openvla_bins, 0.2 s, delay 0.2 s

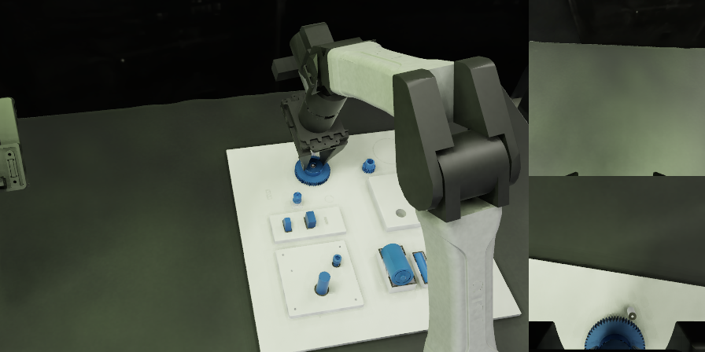R 84 -22 891, -12 35 93, 95 -24 22, 30. L -331 10 625, -16 -8 98, 98 -15 15, 73. Camera 714, 2 -63 -78

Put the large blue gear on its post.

128 123 126 130 127 129 174 128 128 128 128 128 128 252
